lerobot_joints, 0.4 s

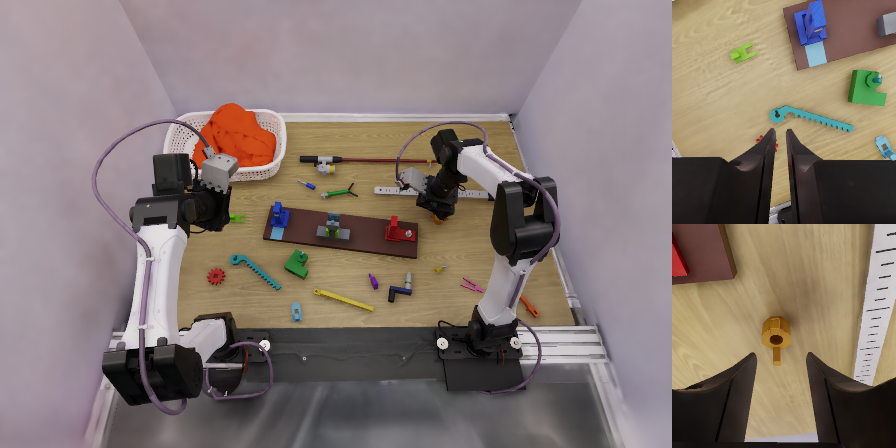R joints 9 111 82 -57 -6 -67, 359 -257 54, 4 13 -99, 97 -22 1, 42. L joints 6 60 64 -57 18 23, 250 293 211, 59 -25 -77, -40 -92 0, 10. Camera -183 49 938, 49 -1 -87, -1 -100 1
{"right_j1.pos": 9.4, "right_j2.pos": 111.2, "right_j3.pos": 82.3, "right_j4.pos": -57.1, "right_j5.pos": -6.4, "right_j6.pos": -67.4, "right_grip.pos": 49, "left_j1.pos": 5.8, "left_j2.pos": 60.2, "left_j3.pos": 63.6, "left_j4.pos": -56.7, "left_j5.pos": 18.3, "left_j6.pos": 22.9, "left_grip.pos": 12}

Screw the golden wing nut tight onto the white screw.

{"right_j1.pos": 8.7, "right_j2.pos": 112.7, "right_j3.pos": 78.6, "right_j4.pos": -53.2, "right_j5.pos": -6.2, "right_j6.pos": -68.2, "right_grip.pos": 51, "left_j1.pos": 5.8, "left_j2.pos": 60.2, "left_j3.pos": 63.6, "left_j4.pos": -56.7, "left_j5.pos": 18.3, "left_j6.pos": 22.9, "left_grip.pos": 12}
